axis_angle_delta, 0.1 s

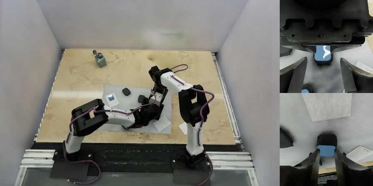R 316 -113 42, 1 1 -100, -38 -93 -1, 31. L 286 -103 39, 79 -32 -52, -38 -93 0, 65. Camera -156 -34 966, 50 1 -86, 6 -100 2

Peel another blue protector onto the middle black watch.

right position: 0.0 0.0 0.0; rotation: 0.46 -0.89 0.00 0.1; gripper: 2.8
left position: 0.0 -0.1 -0.2; gripper: 6.6
